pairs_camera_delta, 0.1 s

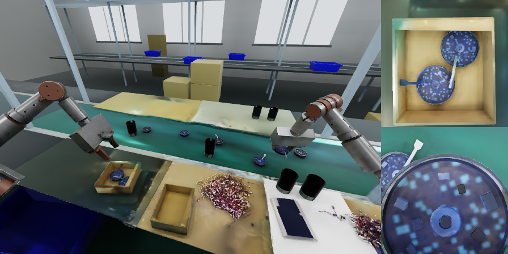R 449 102 765, 8 56 83, 99 7 -14, 66. L -337 100 656, 42 79 45, -6 52 -85, 71. Base. Camera 618, 0 -85 -52

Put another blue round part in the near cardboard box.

R: position x=-12 y=-22 z=-16 rotation rx=+0.7 ry=-0.4 rz=+0.0 grip=-3 | L: rotation rx=+0.0 ry=-0.1 rz=+0.0 grip=+1 | base forward=+0 left=+0 turn_left=+0.0
